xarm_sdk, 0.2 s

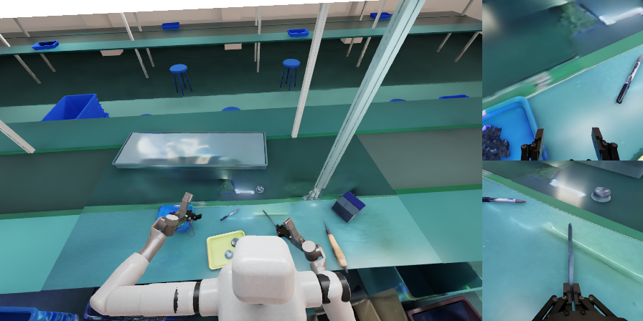R 383 -175 37, 72 48 -50, 56 -83 1, 3. L 458 319 132, 58 -29 -76, -44 -90 0, 63. Camera -92 43 1219, 66 -2 -75, -6 -100 -3
right.set_servo_cartesian([382.8, -174.5, 37.4, 178.8, -60.3, 34.8])
right.set_gripper_position(36)
left.set_servo_cartesian([457.7, 319.0, 131.8, 179.7, -40.1, -26.2])
left.set_gripper_position(761)

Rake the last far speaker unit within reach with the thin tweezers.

right.set_servo_cartesian([378.7, -174.0, 32.2, 179.5, -60.6, 33.9])
right.set_gripper_position(0)
left.set_servo_cartesian([457.7, 319.2, 131.7, 179.7, -40.1, -26.2])
left.set_gripper_position(759)
